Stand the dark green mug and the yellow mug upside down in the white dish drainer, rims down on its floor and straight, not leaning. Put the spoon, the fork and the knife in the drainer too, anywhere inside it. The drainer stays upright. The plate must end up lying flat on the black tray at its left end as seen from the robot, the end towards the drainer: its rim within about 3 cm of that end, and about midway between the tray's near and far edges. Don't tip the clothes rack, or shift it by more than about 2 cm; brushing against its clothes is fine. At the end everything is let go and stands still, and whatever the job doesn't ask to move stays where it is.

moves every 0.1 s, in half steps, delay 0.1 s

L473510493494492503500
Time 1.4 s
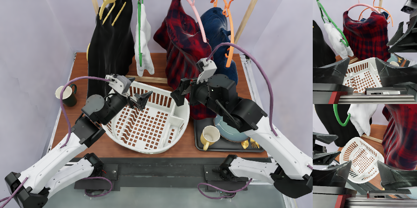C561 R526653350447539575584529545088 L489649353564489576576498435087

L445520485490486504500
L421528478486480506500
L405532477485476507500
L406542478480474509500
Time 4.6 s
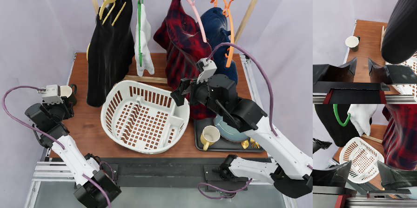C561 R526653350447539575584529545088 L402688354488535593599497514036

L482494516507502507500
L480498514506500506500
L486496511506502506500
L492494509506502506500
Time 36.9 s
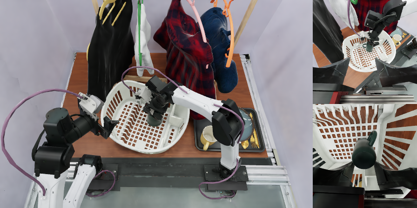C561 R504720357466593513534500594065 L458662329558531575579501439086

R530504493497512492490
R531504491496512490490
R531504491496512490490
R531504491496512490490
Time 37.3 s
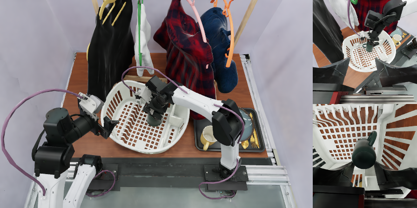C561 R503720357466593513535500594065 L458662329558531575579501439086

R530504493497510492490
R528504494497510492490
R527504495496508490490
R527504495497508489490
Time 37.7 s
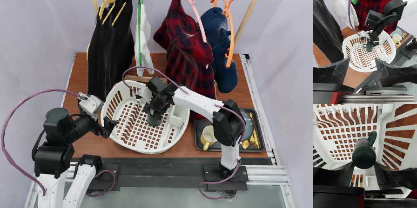C561 R504720357465593514536500593065 L458662329558531575579501439086

R527504495497506489490
R527504495497506489490
R525504497498504490490
R524504498498502490490
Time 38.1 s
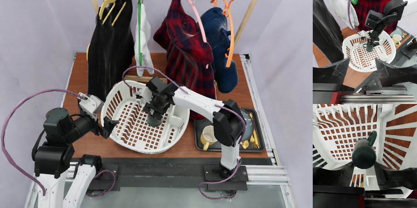C561 R504720356466593513538501592065 L458662329558531575579501439086

R520504500500502492490
R514504503501500493490
R510504504
R509504506
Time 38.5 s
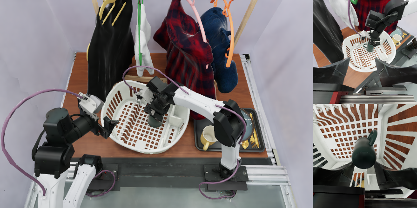C561 R505720355468594512539502592065 L458662329558531575579501439086

R507504507
R507504507
R507504507
R506504506
R506504506
R506504506
R504504507
R504504507
R503502503501500499523
R500500500500500500523
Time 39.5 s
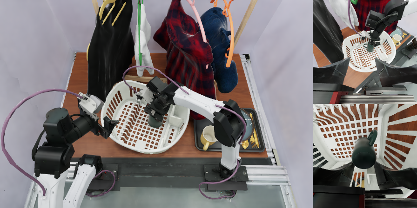C561 R506720355468594512539502592065 L458662329558531575579501439086

R500476500500500500522
R475438523511498511500
R457408541520498520500
R451388547524498524500
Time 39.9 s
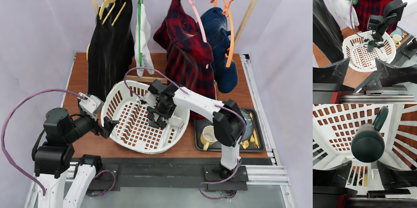C561 R513721348479598502542508591086 L458662329558531575579501439086

R473378530530510527500
R499374510534520528500
R525366488541532529500
R539358477547540532500
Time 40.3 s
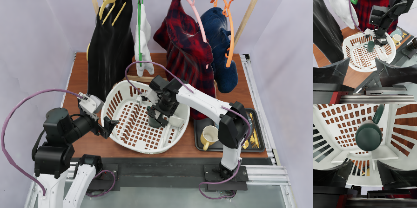C561 R516711345479598503548508588086 L458662329558531575579501439086

R534372483547542532500
R528394491543542531500
R517418505538538526500
R520434508537538525493
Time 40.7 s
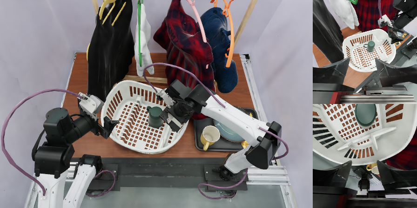C561 R528696335475595518563501577086 L458662329558531575579501439086

R524436507536540526493
R516438513536534526494
R521436513536538529491
R526442511537542531492
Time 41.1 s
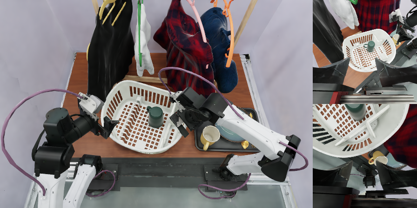C561 R537693328478594527576499565079 L458662329558531575579501439086

R514454517533534527494
R521454515533538529491
R524456518533540529492
R514462525530534527494
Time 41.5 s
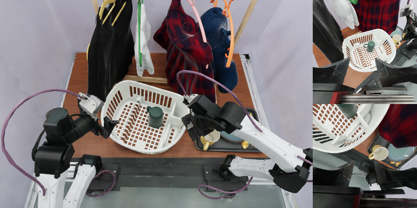C561 R546691323481592535586499550068 L458662329558531575579501439086

R523460522530538527492
R530462524529542528492
R520466528529534525494
R531466525527538524491
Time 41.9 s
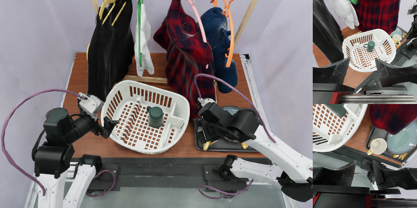C561 R555692318484591539594502535058 L458662329558531575579501439086

R537468528527542524492
R527470532527536521494
R536476532526538520493
R540480534524540518493
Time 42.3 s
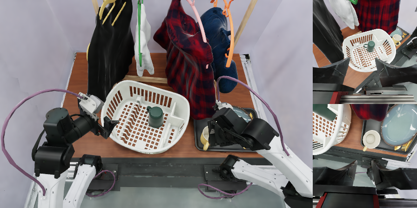C561 R565693315488590543599505516049 L458662329558531575579501439086

R527478538524532518494
R529486542520532517494
R525496549517530517494
R525514566511530514495
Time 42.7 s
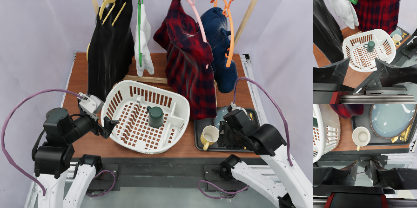C561 R574696313497591542599507492041 L458662329558531575579501439086

R516520578513522510500
R502512589516508507500
R494506598521500504500
R495500602525500503500
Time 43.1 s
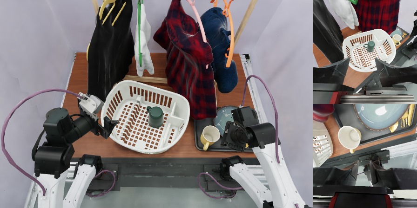C561 R579704313503596529595506470038 L458662329558531575579501439086

R497498600528500503500
R498492596530498501500
R498488593531496500500
R500488592533496498500
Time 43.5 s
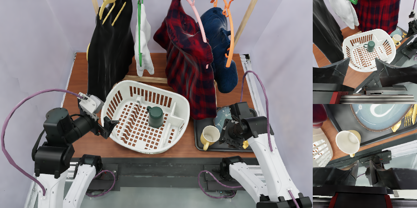C561 R580708316504597523594505466038 L458662329558531575579501439086

R500488589533496498500
R502488589533498498500
R504488588533498498500
R502484586533498498500
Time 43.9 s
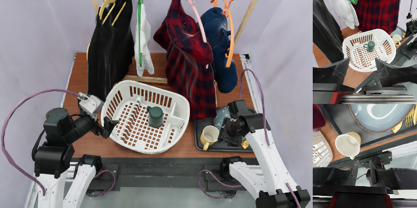C561 R580710318504598520593503464038 L458662329558531575579501439086

R501480582535496498500
R501476579537494500500
R501476576537494500500
R501476576537494500500
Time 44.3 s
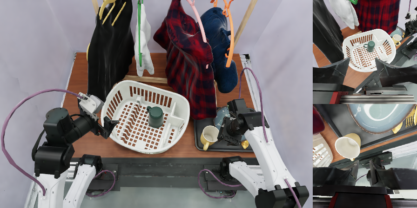C561 R580711319505598519593503463038 L458662329558531575579501439086

R499476575535494498500
R499476572535494498500
R499476564531496500500
R501478557527496498500
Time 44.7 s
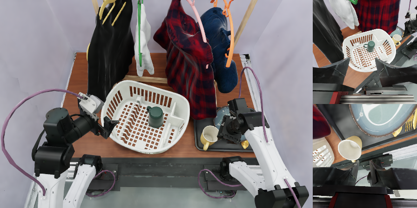C561 R580711322504597523593505465038 L458662329558531575579501439086

R501480548521498498500
R500484537517500500500
R500488525511502500500
R500496511506502500500
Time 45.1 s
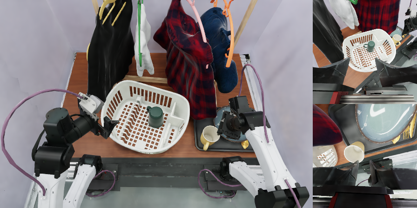C561 R580709327504595532594507467038 L458662329558531575579501439086

hold
hold
hold
hold
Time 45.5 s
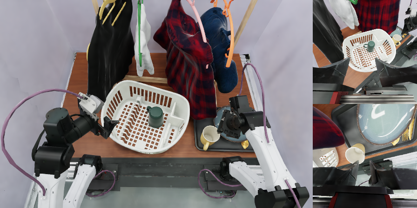C561 R580708329504594534594508467038 L458662329558531575579501439086

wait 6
R496524496
R494544494
R494546494
R494554494
R496548501
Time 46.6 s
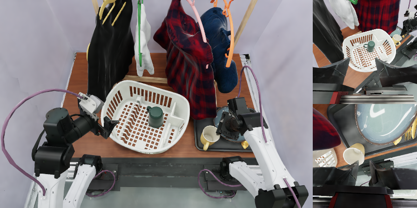C561 R580712328505595532594507466038 L458662329558531575579501439086

R494550503
R496538501
R497532503
R497530503
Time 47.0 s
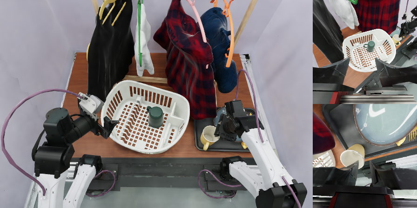C561 R579717328505595532594507465038 L458662329558531575579501439086

R499534499
R497534497
R497534497
R497534497
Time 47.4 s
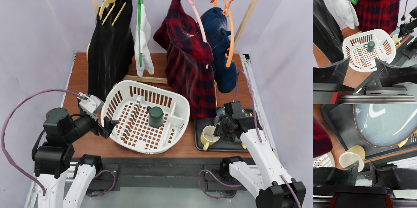C561 R579720328505594533593508465038 L458662329558531575579501439086

R497530497
R499522496
R499516499
R500516494
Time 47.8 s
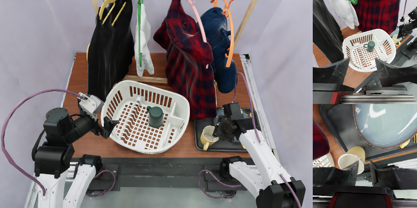C561 R579722329504594534593508465038 L458662329558531575579501439086

R500516494
R501518493
R500514494
R499508496
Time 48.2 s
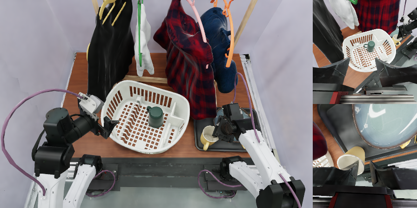C561 R579723328505594533593508465038 L458662329558531575579501439086

hold
hold
hold
hold
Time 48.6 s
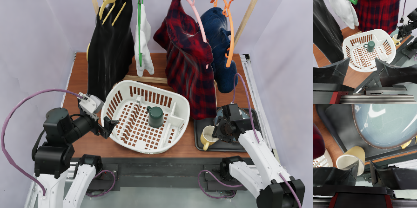C561 R578724328505594533594507466038 L458662329558531575579501439086

R501502499500500500462
R501502499500500500462
R501500499500500500477
R500500497499500501495
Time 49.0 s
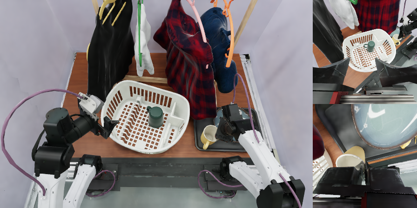C561 R579724328505594534594507465006 L458662329558531575579501439086

R500500497499500501495
R500500497499500501495
R497470494 L511502497496506490500
R494440492500498503495 L524502496491510480500
R494422492 L531502494490514476500
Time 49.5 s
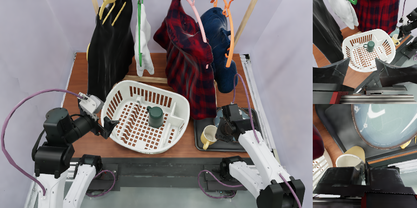C561 R579724327506594532594506465006 L459662329559530575579500438086

R486402489507500510495 L537504494487516470500
R476396482513500515495 L538510493484516468500
R467398465512498520495 L537510494483516466500
R471424469507498518495 L530508493488514475500
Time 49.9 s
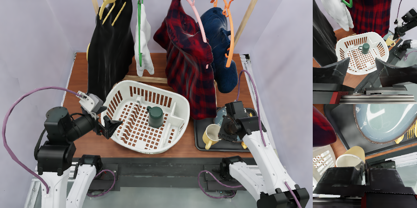C561 R579713325504594534593508465006 L463662328567526570574488434086

R466428466506500523495 L530502493488514475500
R460426464506500528495 L531500491488514475500
R453412459509500531495 L534504491487514470500
R456422471512500528495 L527506490487512476500
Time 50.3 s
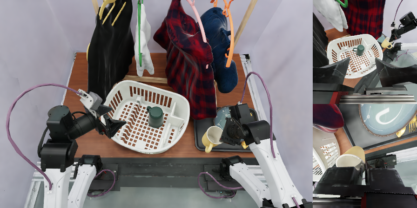C561 R575704319498593536593515466006 L466662328573521565568477431086

R450422471512498534495 L530504487487514473500
R443424467509498540495 L531498486487516470500
R439422468509498542495 L532502487487518470500
R426414470513496552495 L537502483483522466500
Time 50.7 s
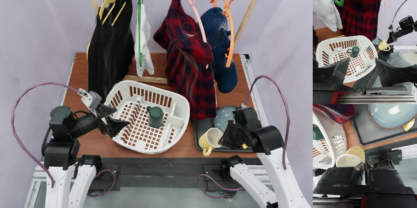C561 R570696313486591539591527469006 L470662327579516560561466429086

R418412470515496559495 L539498480481524462500
R435428481510498549495 L531498483484518470500
R429430487509498554495 L528494480484520468500
R425430494511500558495 L528490480483522466500
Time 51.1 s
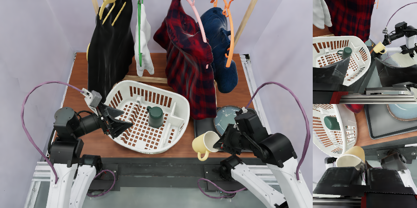C561 R563689307469586540586544474006 L474662326585508551548452427086

R414428497513498566495 L529494476478526462500
R404428498516494575495 L529492473476528459500
R401436507512496576495 L528486469477530458500
R400436514511496578495 L525482469478530456500
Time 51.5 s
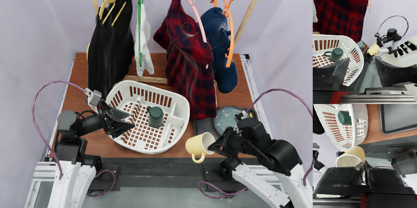C561 R555686304451576542575562475006 L478663324591497542531438428086

R394426519515494579495 L524478467478530456500
R390416524518492582495 L522476469478528456500
R384408530522490583495 L515478476484520468500
R383400539525490586495 L508482486490510479500
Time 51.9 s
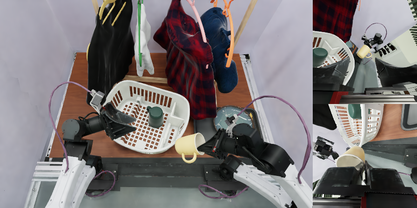C561 R544688305433563540559578477006 L482662320595484528507426433086

R382392547528490586495 L500484494496502487500
R408386536528490575495 L500494500496498493500
R408374533530488575495 L499502504493498496500
R428376522529486565495 L499506507491496497500
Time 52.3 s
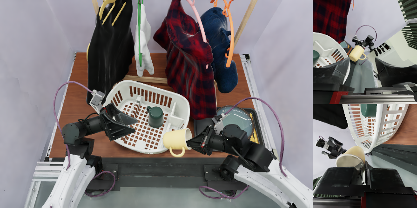C561 R532688310421545541540589480006 L483659318595479524500426433086

R422384525529484565495 L499508507493496496500
R425392525529484562495 L500508508494496497500
R427390526530484563495 L500506506
R442386519530488558495
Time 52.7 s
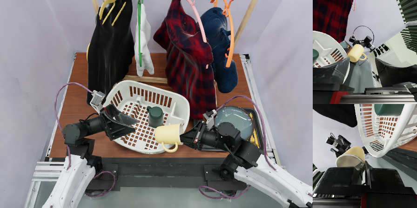C561 R522687315414531540527595485006 L483660318594478525500424435086

R452378512530488558495
R460374506532488556495
R463380503529488553495
R467386499527488549495
